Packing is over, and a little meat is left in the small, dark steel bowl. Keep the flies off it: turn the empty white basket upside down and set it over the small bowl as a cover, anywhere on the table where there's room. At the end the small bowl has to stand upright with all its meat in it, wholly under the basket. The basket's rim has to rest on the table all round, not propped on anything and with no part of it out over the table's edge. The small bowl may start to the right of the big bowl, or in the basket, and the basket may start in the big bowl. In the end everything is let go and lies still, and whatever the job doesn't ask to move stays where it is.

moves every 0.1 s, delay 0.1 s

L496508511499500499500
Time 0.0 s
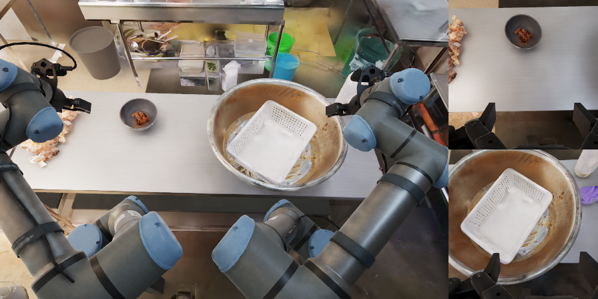C558 R600670391499588548600502499087 L383673395502589545600499496087

L491517522497499498500
L484531540495499496493
L481538549494498495493
L478542556494498495489
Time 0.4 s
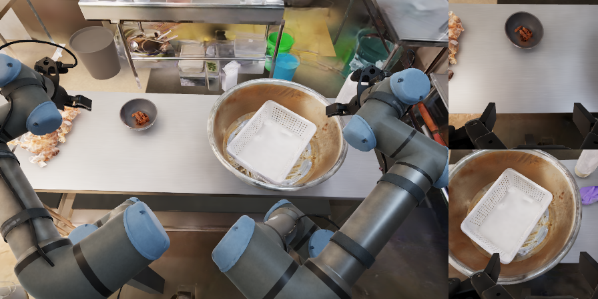C558 R600670391499588548600502499087 L379680404505591541600496498083

L479541555494498495495
L478541555494498495491
L478541555494498495495
L478541555494498495491
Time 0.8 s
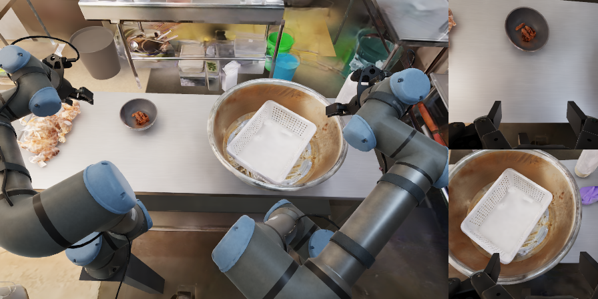C558 R600670391499588548600502499087 L370696425510593535599489501073

L479542555494498495500
L479542555494498495491
L479542555494498495495
L478541555494498495491
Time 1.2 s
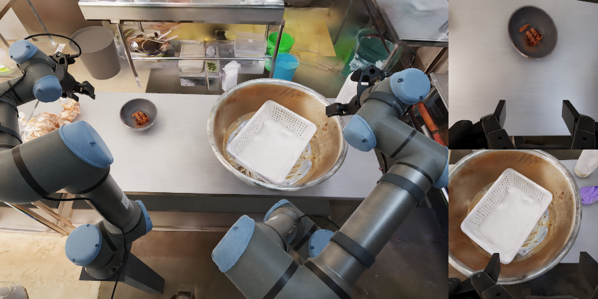C558 R600670391499588548600502499087 L362711445515595528598483505064

L479541555494498495500
L480542554493499495492
L481544554493499495500
L483547551494498495492
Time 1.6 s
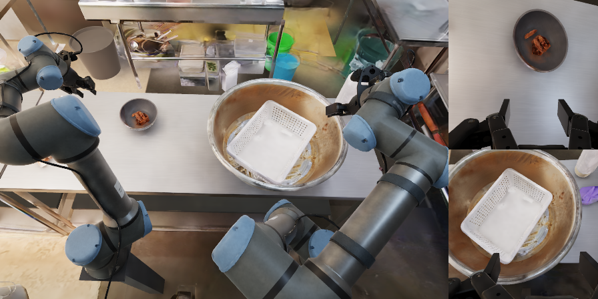C558 R600670391499588548600502499087 L354726465521596520597477508055

L486549549494498495500
L490551545494498495494
L493553542494499495500
L497557538495498496495
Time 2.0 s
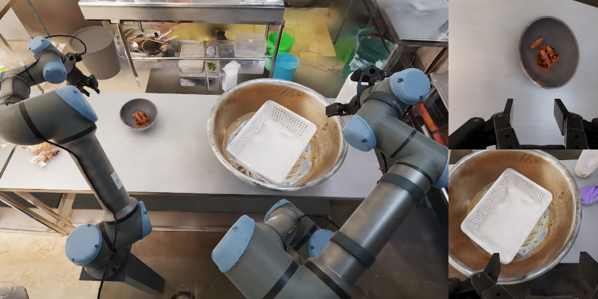C558 R600670391499588548600502499087 L348746484527595513595471513047

L499560536495499496500
L504563532495498496500
L506565530495499496500
L507554521497499497500
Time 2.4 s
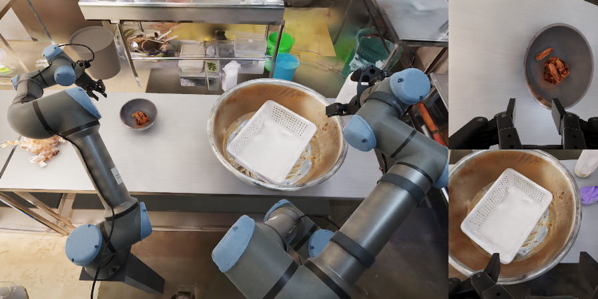C558 R600670391499588548600502499087 L348768496531595508593468517044

L505541516498499498500
L503520508
L502509504
hold
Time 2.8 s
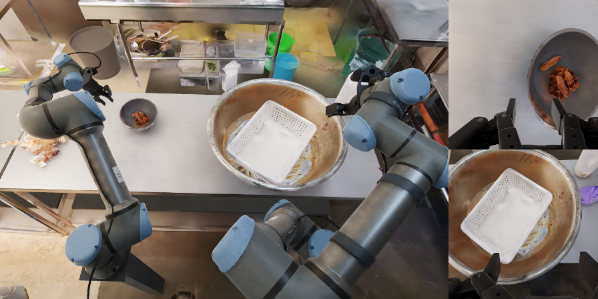C558 R600670391499588548600502499087 L349779500533594506592466518044

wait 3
L505512501
L509523502
L514542502500500500492
L516551502499500500492
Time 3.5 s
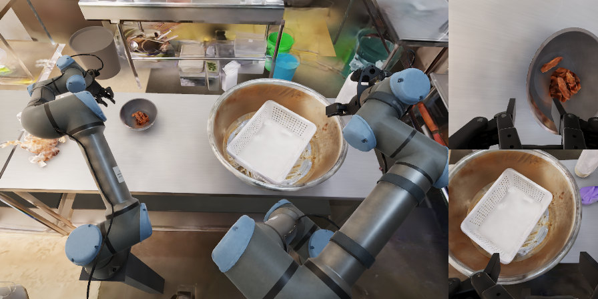C558 R600670391499588548600502499087 L351784501533594507592466518044

L517552502499500500490
L515545502
L512535502
L511531500
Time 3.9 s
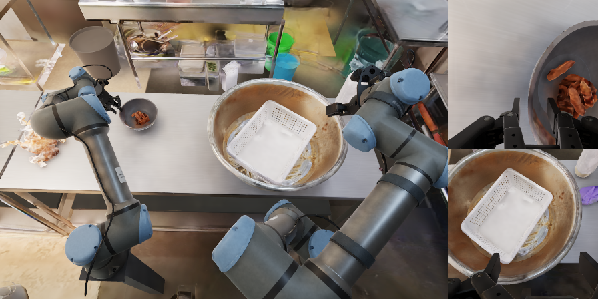C558 R600670391499588548600502499087 L356801502533594506592467518034

L508523500
L507520500
L503510500500500500466
L501503501500500500466
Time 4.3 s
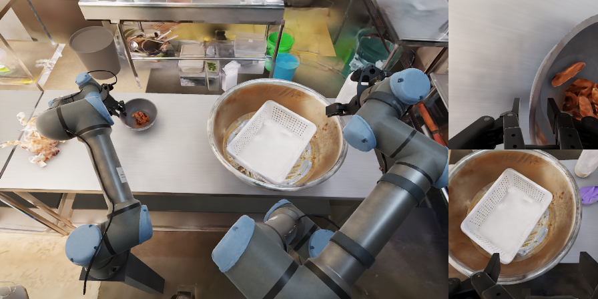C558 R600670391499588548600502499087 L359809502533594506592467518032

L499499500500500500468
L500499500500500500485
L500500500500500500495
L499499500500500500495
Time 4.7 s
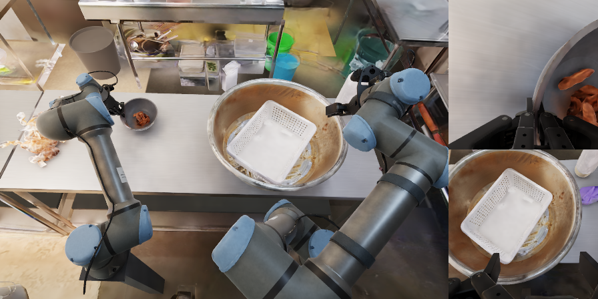C558 R600670391499588548600502499087 L359809502533594506592467518004

L499499501500500500495
hold
hold
hold
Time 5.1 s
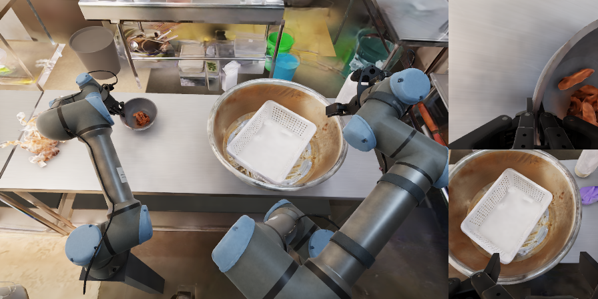C558 R600670391499588548600502499087 L359809502533594506592467518004

hold
L502494498500501500495
L503488496
L508477492500504500495
L513470489501506500495
L523470481501512500495
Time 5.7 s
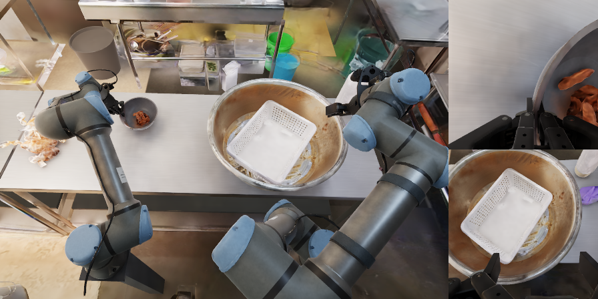C558 R600670391499588548600502499087 L361804500533594505593466516004

L529474475500516500495
L536482467500521500495
L540487463500523500495
L543495461501525500495
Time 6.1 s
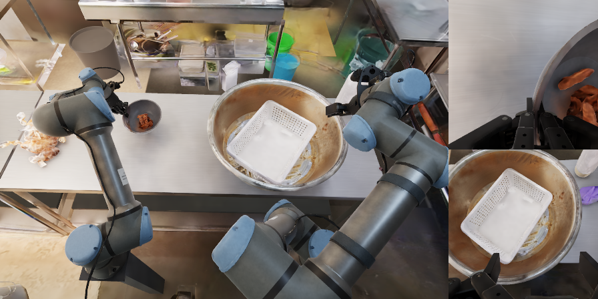C558 R600670391499588548600502499087 L372797490534594498594466496004

L543498462501525500495
L538506465500522500495
L534510468500519500495
L526516477500514501495
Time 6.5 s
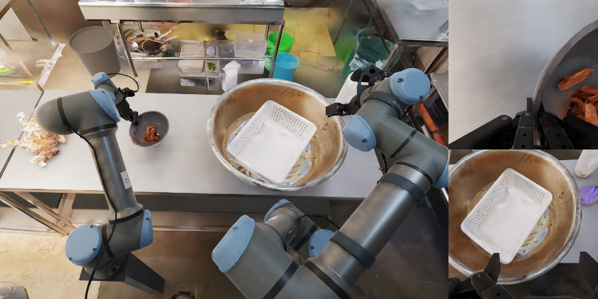C558 R600670391499588548600502499087 L387798476532594488588466468004

L521518482501510500495
L512520490501505500495
L508522492500503500495
L504517497
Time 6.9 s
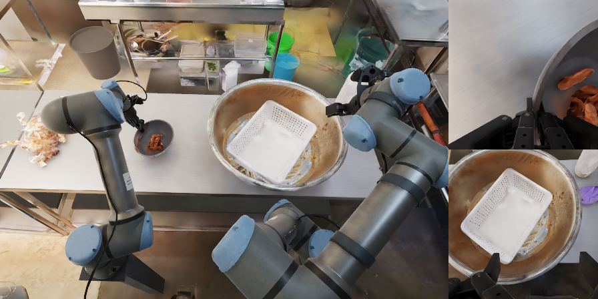C558 R600670391499588548600502499087 L393804470530594485584466458004

L502513499
L501507500
L501504500
hold
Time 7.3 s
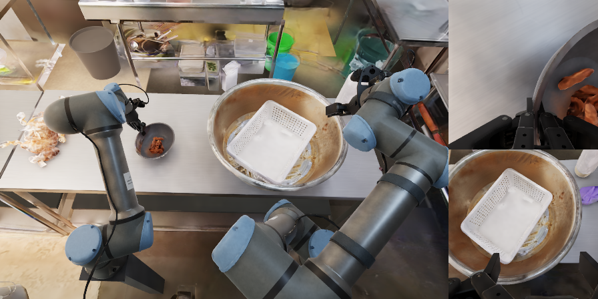C558 R600670391499588548600502499087 L394809470530594484584466458004

hold
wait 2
L500501500500500500527
L500502500500500500527
L500501500500500500527
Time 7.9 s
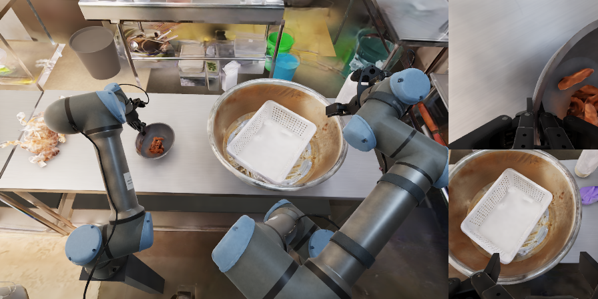C558 R600670391499588548600502499087 L394809470530594484584466457017

L500500500500500500514
L497490502
L494481503
L491462505500500500505
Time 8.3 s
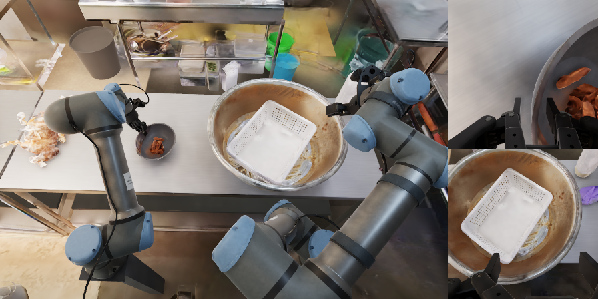C558 R600670391499588548600502499087 L394808470530594484584466457031

L489450506501500500505
L490436505501500500509
L492431504501500500505
L494440503500500500507
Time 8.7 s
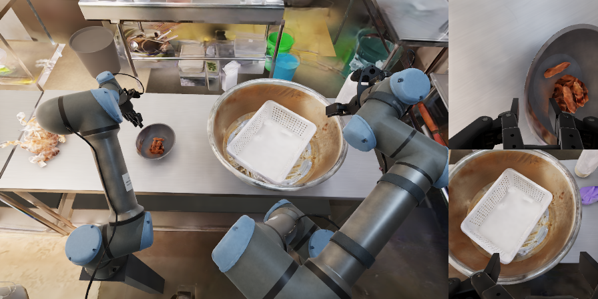C558 R600670391499588548600502499087 L391790471530594484584466457038

L496454502
L497477501
L498489500
L498498500
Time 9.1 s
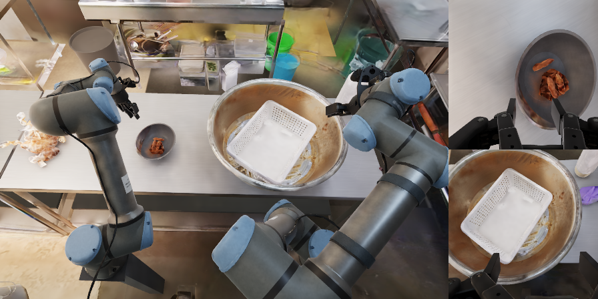C558 R600670391499588548600502499087 L390775472530594484584466457043

L499498500
L499498500
L499498500
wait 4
L515495500
L529490501
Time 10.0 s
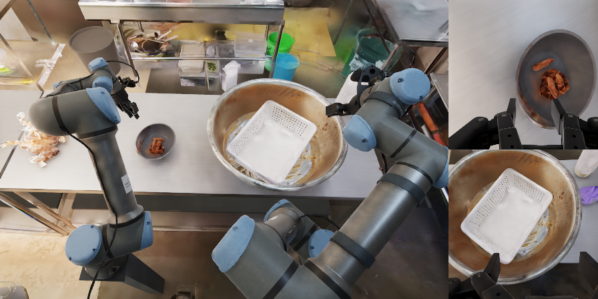C558 R600670391499588548600502499087 L390775472530594484584466457043

L554483502501501500500
L566480503502502500500
L575476503502503500500
L574476503
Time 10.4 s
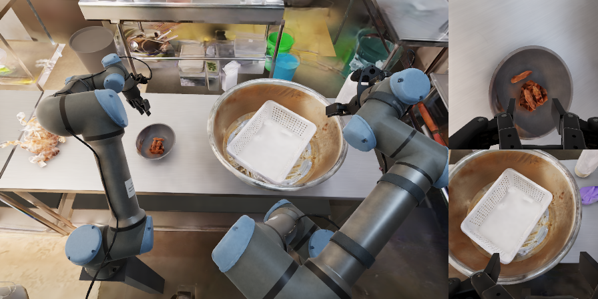C558 R600670391499588548600502499087 L409769473529594485583467455043

L575476503501502500500
L575476503502502500500
L575476503502502500500
L575475503502502500500
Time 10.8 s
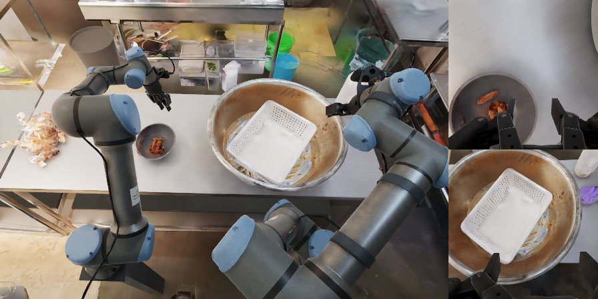C558 R600670391499588548600502499087 L436760475529595486582468453043

L574476503
L575478502501502500500
L574479502
L575479502501502500500
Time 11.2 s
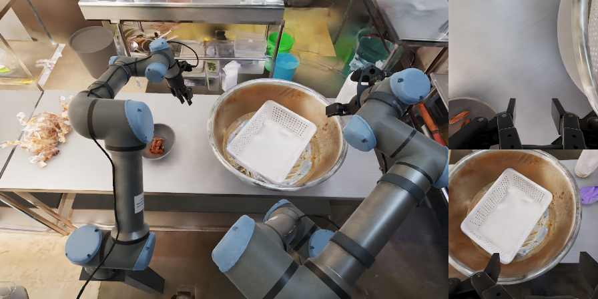C558 R600670391499588548600502499087 L463750476528595488581469451043

L574482502501502500500
L574485501502503500500
L571494500
L570501500501502500500
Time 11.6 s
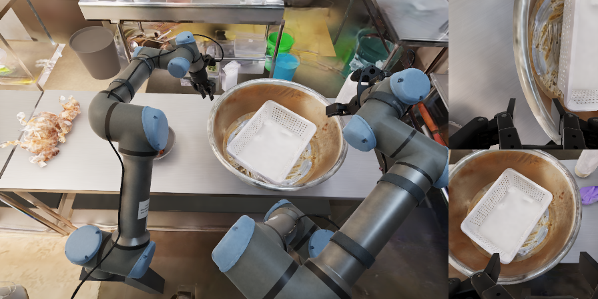C558 R600670391499588548600502499087 L490743478528595489580470448043

L567513499
L566519498501502500500
L563530496
L562536496501502500500
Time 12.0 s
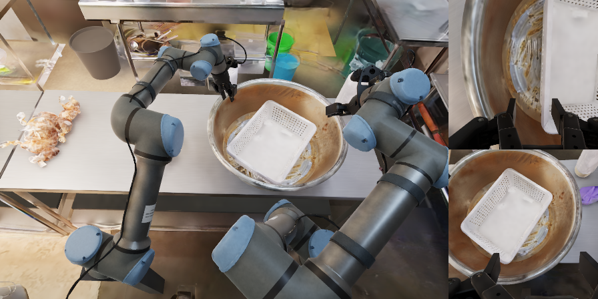C558 R600670391499588548600502499087 L514746478528595490579471446043

L548536496
L536530496501502500500
L517517498
L509509499
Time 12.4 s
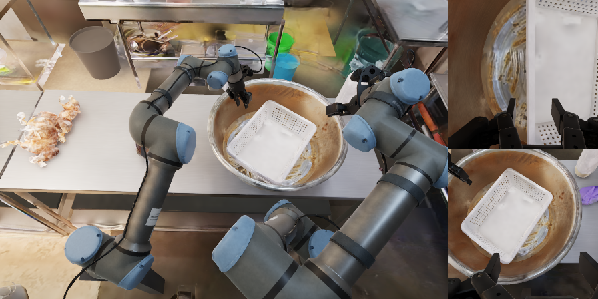C558 R600670391499588548600502499087 L530757477528596490578472444043

L502503500
L501503499
L501503499
L501503499
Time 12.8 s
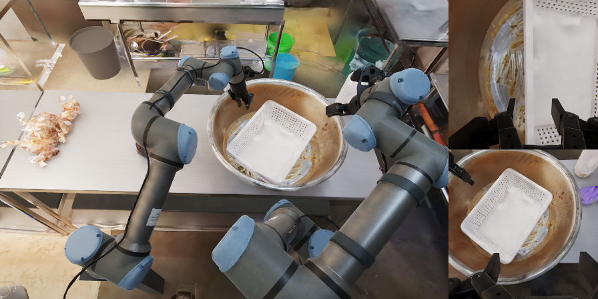C558 R600670391499588548600502499087 L531758477528596491578472444043

L501502499
L501502499
hold
hold
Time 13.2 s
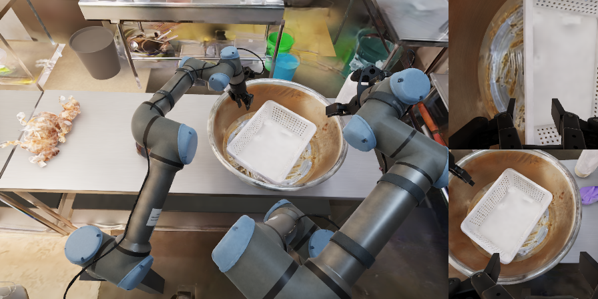C558 R600670391499588548600502499087 L531758477528596490578472444043

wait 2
L503511498
L506522496
L510539492500499500494
L512548491500499500494
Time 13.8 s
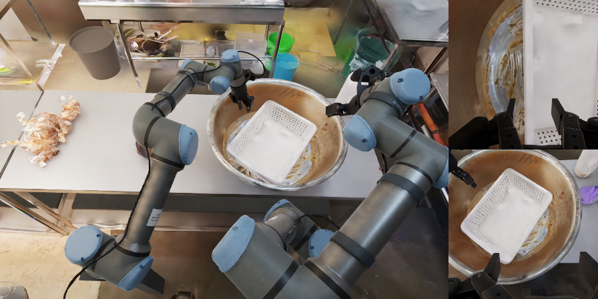C558 R600670391499588548600502499087 L533763476528596491578472444043

L513551490500499500492
L512549491
L510540493
L509534495
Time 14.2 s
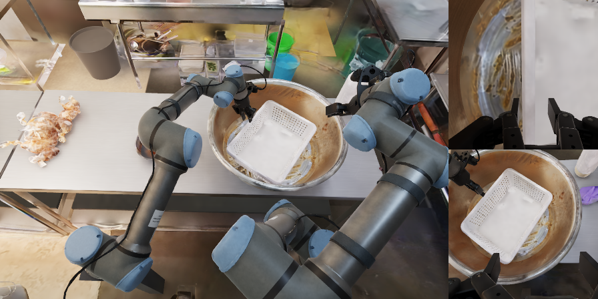C558 R600670391499588548600502499087 L537781473528596491578472444035

L507527496
L507526497
L505521498
L505518498
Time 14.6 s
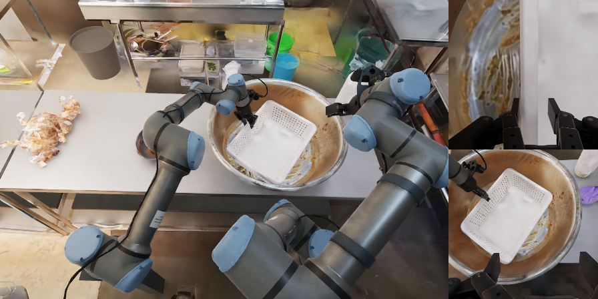C558 R600670391499588548600502499087 L540791472528596491578472444035

L502508499500500500464
L501502500500500500464
L499499500500500500466
L499498501500500500483
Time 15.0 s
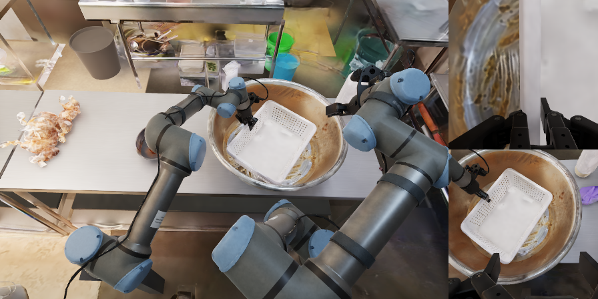C558 R600670391499588548600502499087 L541794471528596491578472444011

L499499500499500500494
L499498500500500500493
L499499500500499500493
hold
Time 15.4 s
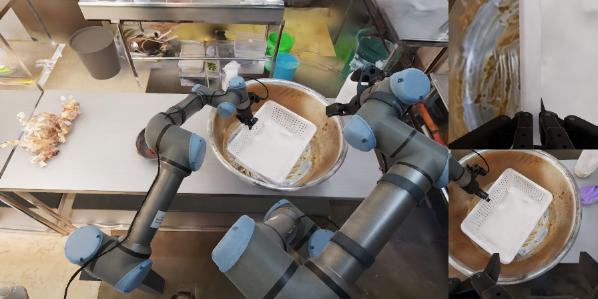C558 R600670391499588548600502499087 L541794471528596491578472444006

L500498501
L500498501
hold
hold
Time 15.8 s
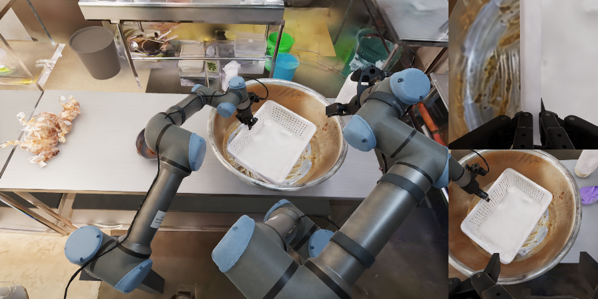C558 R600670391499588548600502499087 L541794471528596491579472445006

hold
L500488500
L500475500
L500454500
L500441501
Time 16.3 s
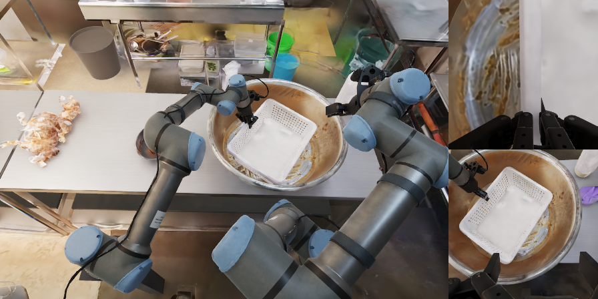C558 R600670391499588548600502499087 L541789471528596491579472445006

L501428501
L501424501
L501421500
L500420500
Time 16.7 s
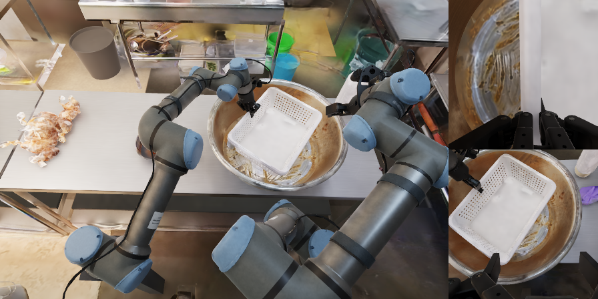C558 R600670391499588548600502499087 L541764471528596491579472445006

L497424496500498500493
L493429493500495500493
L485440485500490500493
L479446481501486500493
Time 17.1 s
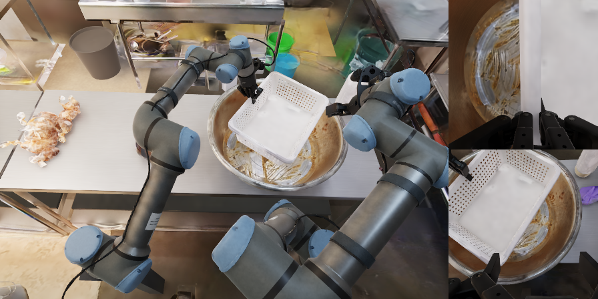C558 R600670391499588548600502499087 L539738470528596491581472448006

L471459471500480500493
L467465467500477500493
L464474460500473500493
L464477458501471500493
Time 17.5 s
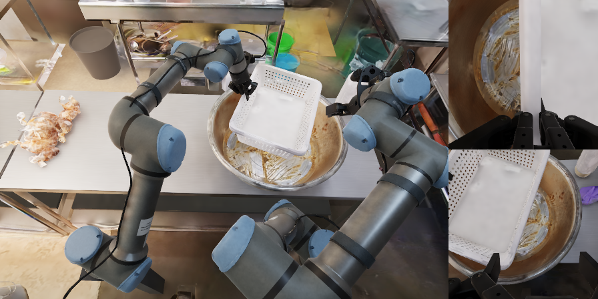C558 R600670391499588548600502499087 L529723459529596499591472470006

L466481456501470500493
L468481457501470499493
L472483458500471499493
L475484456500470500493
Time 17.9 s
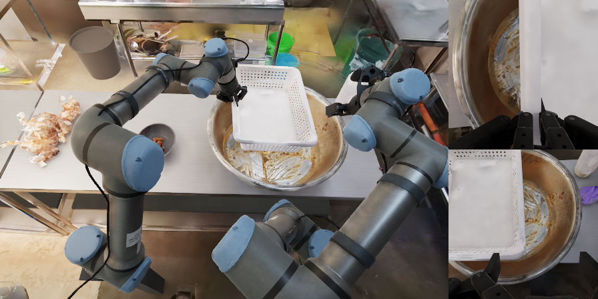C558 R600670391499588548600502499087 L516717443527596510596472506006

L480484459500471501493
L483484460500470501493
L487485463499471501493
L490484464499471502493
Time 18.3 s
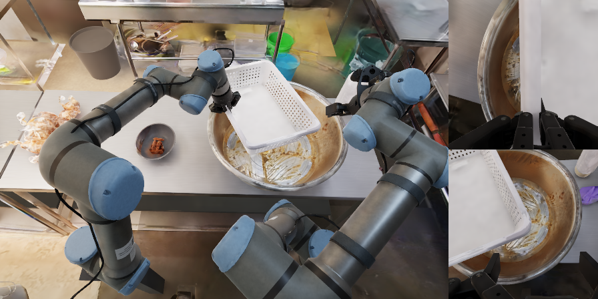C558 R600670391499588548600502499087 L509711428521596519587473542006

L494487472498476502493
L496489478498481502493
L498494489499490501493
L500495495500496501493
